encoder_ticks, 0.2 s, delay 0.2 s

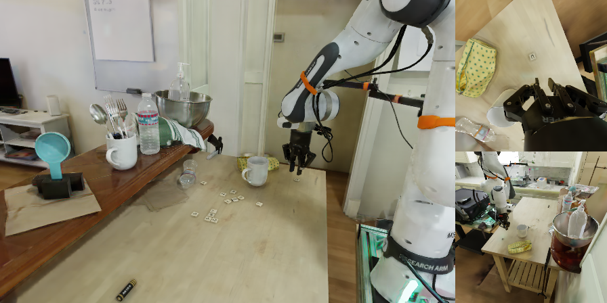R joints -9 4 -36 -143 6 148 -113, 330 -339 75, 1 -1 -100, -89 46 -2, 31. Camera 209 639 517, 36 -86 -37, -92 -40 4
1945,2098,1640,418,2116,3735,758,31

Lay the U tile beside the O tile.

1834,2257,1698,547,2247,3725,425,31
